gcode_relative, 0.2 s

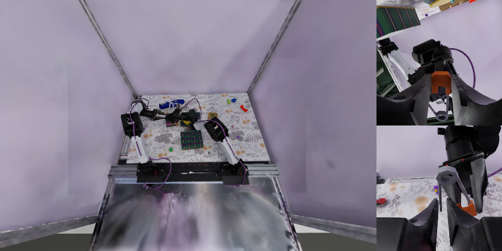R 364 190 171, 2 97 24, 100 -1 -5, 12. L 401 222 133, 7 -87 -48, 93 -11 34, 24. Camera -169 10 958, 50 2 -86, 0 -100 -2

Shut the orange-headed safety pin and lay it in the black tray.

T1 G91 G1 X-0.3 Y0.3 Z-0.3 A0.0 B0.0 C0.0 S11.7
T2 G91 G1 X0.0 Y0.0 Z0.0 A0.0 B0.0 C0.0 S0.0
